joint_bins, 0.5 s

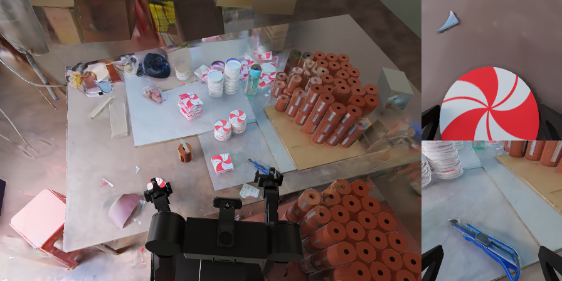R joints 5 6 -1 -106 -6 -1 33, 438 -241 101, 93 -2 -37, -2 -100 0, 99. L joints -14 -6 10 102 8 19 -36, 343 365 13, 71 37 -59, 46 -89 0, 99. Camera -179 50 1384, 53 2 -85, 6 -100 2

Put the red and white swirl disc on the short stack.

128 128 128 128 128 128 128 253 128 129 129 128 127 127 128 253
